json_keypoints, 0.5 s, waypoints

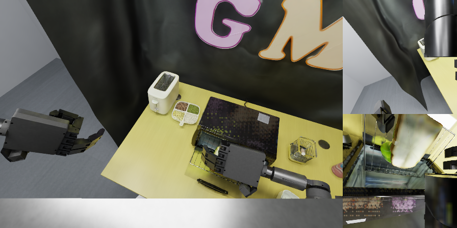R 294 -254 139, 56 -26 -79, -76 -53 -37, 129, tips -102 -13 161, -188 -151 140, -166 -175 141, -51 -80 41, -34 -101 42. L 354 402 364, 90 29 -33, 29 -96 -4, 163, tips -105 6 160, -199 182 118, -177 207 118, -47 84 40, -29 104 40. Base. Camera 36 0 850, 59 0 -81, 0 -100 0
{"right": {"points": [227.0, -223.3, 233.1, 351.0, -214.4, 165.8, 237.2, -294.2, 111.3], "thumb": [-102.4, -12.8, 160.8], "index": [-187.7, -151.0, 139.6], "middle": [-166.1, -175.0, 140.8], "ring": [-51.5, -79.9, 41.0], "little": [-34.3, -101.0, 42.3]}, "left": {"points": [246.2, 367.3, 403.1, 380.9, 314.5, 360.3, 327.5, 489.3, 367.3], "thumb": [-105.1, 6.2, 160.1], "index": [-199.1, 182.1, 118.1], "middle": [-177.4, 207.2, 118.4], "ring": [-47.0, 83.9, 40.1], "little": [-28.7, 103.7, 40.4]}, "base": [0.0, 0.0, 0.000]}

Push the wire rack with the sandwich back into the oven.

{"right": {"points": [200.8, -208.9, 253.9, 324.6, -200.1, 187.3, 214.6, -283.9, 135.4], "ring": [-51.7, -80.1, 40.7], "little": [-34.6, -101.2, 41.5]}, "left": {"points": [246.3, 367.5, 403.0, 380.9, 314.8, 360.5, 327.8, 489.0, 367.3], "thumb": [-105.0, 5.9, 160.2], "little": [-28.9, 103.8, 39.9]}}
